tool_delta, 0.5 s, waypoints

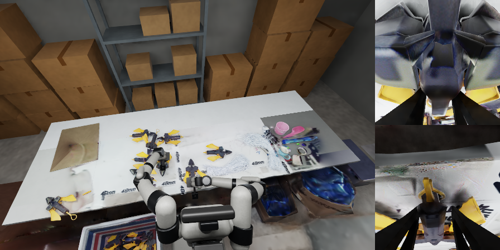R 13 1206 438, -5 94 34, -100 -2 -9, 42. L -236 1209 642, -20 93 31, -98 -18 -9, 32. Camera 1234, -2 77 64, 100 2 0

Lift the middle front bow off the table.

R497501467500501500501 L491502456502506495482
